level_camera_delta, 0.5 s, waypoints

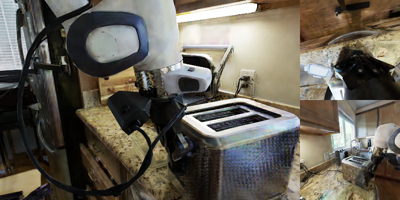R 49 251 350, 17 98 6, -37 0 93, 0. Camera 361, -1 30 96, 100 3 0

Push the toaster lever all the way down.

R495525498500500501501
